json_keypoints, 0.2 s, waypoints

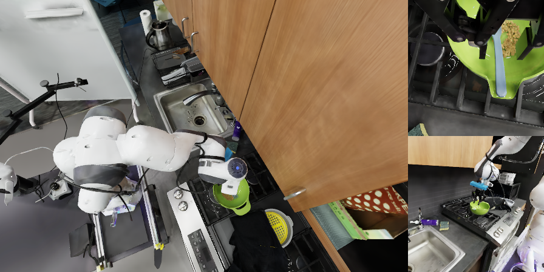R 503 -127 353, 7 17 -98, -97 -20 -10, 42. Camera 293 -342 1357, 17 42 -89, 93 -37 0
{"arm": {"points": [495.2, -147.2, 471.3, 533.1, -120.7, 356.4, 473.0, -133.2, 350.2]}}

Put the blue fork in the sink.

{"arm": {"points": [488.4, -145.4, 473.4, 526.4, -120.1, 358.1, 465.9, -132.8, 352.1]}}
